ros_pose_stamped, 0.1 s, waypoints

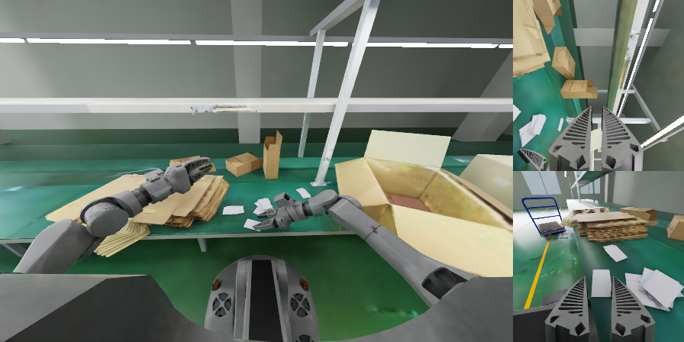R 248 16 42, 24 78 -58, 95 -30 -2, 58. L 304 224 326, 85 -53 0, 0 0 100, 23. Base. Head 0 30. Camera -236 26 609, 86 0 -51, 0 -100 0
right_pose: {position: {x: 0.2479, y: 0.0161, z: 0.0419}, orientation: {x: -0.721, y: -0.521, z: -0.364, w: 0.277}}
right_gripper: {position: 0.0583}
left_pose: {position: {x: 0.3041, y: 0.2239, z: 0.3263}, orientation: {x: 0.619, y: 0.342, z: 0.341, w: 0.620}}
left_gripper: {position: 0.0231}
base: {forward: 0.0000, left: 0.0000, turn_left: 0.000}
head: {pan: 0.000, tilt: 0.530}

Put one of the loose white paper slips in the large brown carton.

right_pose: {position: {x: 0.2487, y: 0.0177, z: 0.0395}, orientation: {x: -0.720, y: -0.525, z: -0.363, w: 0.273}}
right_gripper: {position: 0.0595}
left_pose: {position: {x: 0.3044, y: 0.2241, z: 0.3256}, orientation: {x: 0.614, y: 0.345, z: 0.345, w: 0.620}}
left_gripper: {position: 0.0245}
base: {forward: -0.0003, left: 0.0001, turn_left: 0.000}
head: {pan: 0.000, tilt: 0.527}
